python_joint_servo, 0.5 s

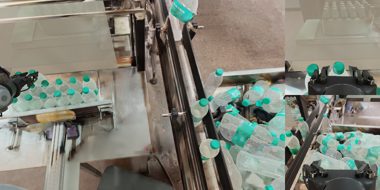R joints 24 -37 -37 91 55 -31 -80, 300 -566 407, 69 41 -60, 51 -86 -1, 89. L joints 49 20 13 -101 -115 2 -17, 490 638 210, 76 31 -57, 38 -93 0, 53. Camera 134 -59 984, 46 15 -87, 31 -95 0
right.servo_j([0.424, -0.643, -0.648, 1.587, 0.954, -0.548, -1.402])
right.gripper.move(0.089)
left.servo_j([0.848, 0.348, 0.228, -1.768, -1.999, 0.033, -0.302])
left.gripper.move(0.053)

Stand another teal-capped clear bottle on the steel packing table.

left.servo_j([0.770, 0.518, 0.295, -1.875, -2.073, 0.037, -0.230])
